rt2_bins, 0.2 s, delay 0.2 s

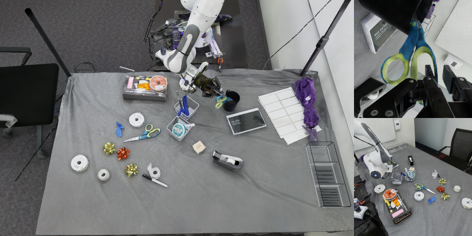R 471 89 172, 50 83 -26, -26 43 86, 21. Camera 1221 -157 1392, -45 1 -89, 1 100 0

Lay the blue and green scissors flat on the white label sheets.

0 128 128 128 128 128 128 194
